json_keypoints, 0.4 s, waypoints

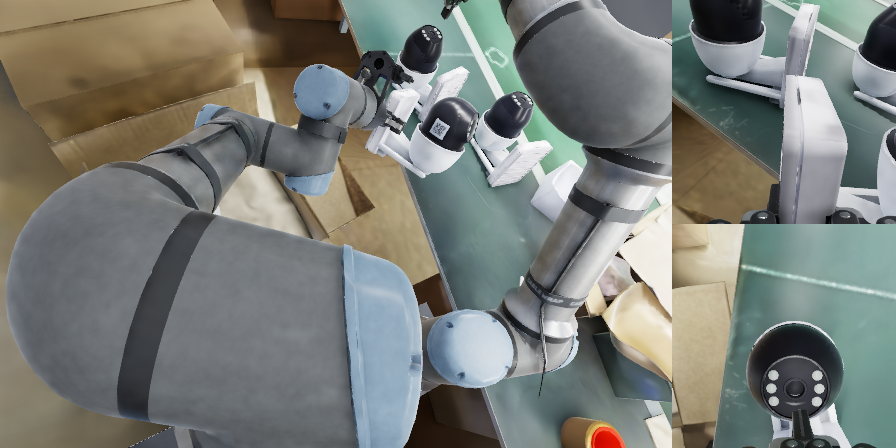R 665 -626 235, 0 0 -100, 2 -100 0, 0. L 475 -397 148, 15 -76 -63, -88 -39 27, 25. Camera 123 54 727, 25 -36 -90, -41 -88 24
{"right": {"points": [665.1, -626.0, 354.8, 664.8, -615.6, 234.8, 665.3, -635.5, 234.8]}, "left": {"points": [456.7, -305.1, 223.4, 455.0, -405.6, 154.0, 494.9, -387.7, 141.9]}}

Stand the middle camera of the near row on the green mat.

{"right": {"points": [665.1, -626.0, 354.9, 664.8, -615.6, 234.9, 665.3, -635.6, 234.8]}, "left": {"points": [447.6, -420.5, 181.3, 450.7, -528.8, 128.7, 470.7, -526.4, 128.8]}}
